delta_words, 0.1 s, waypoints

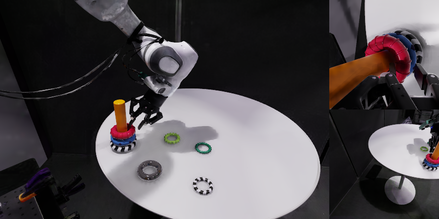R -115 401 616, -58 81 -8, 80 59 13, 35. Camera 491, 0 48 88, 100 1 0

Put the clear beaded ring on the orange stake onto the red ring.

R right 25 up 22 near 7 tipnear 1 tipleft 1 open 40
